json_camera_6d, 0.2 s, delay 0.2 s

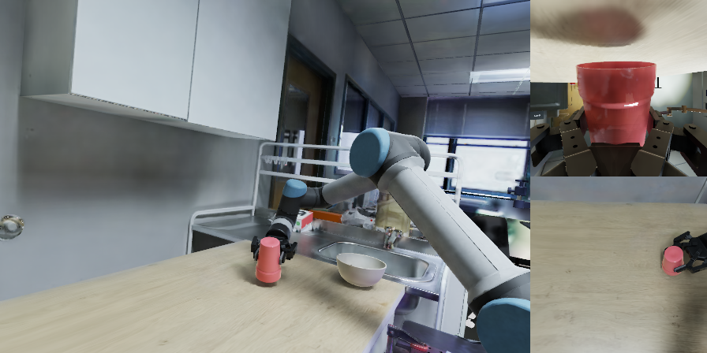R 11 228 862, -24 26 -94, 97 10 -22, 60. Camera 347, 10 -99 -5
{"arm": {"position": [0.011, 0.228, 0.862], "rotation": [-0.038, 0.959, 0.280, 0.971, 0.101, -0.216], "gripper": 0.060}}

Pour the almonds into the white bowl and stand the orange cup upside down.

{"arm": {"position": [-0.002, 0.238, 0.854], "rotation": [-0.049, 0.955, 0.294, 0.971, 0.115, -0.211], "gripper": 0.020}}
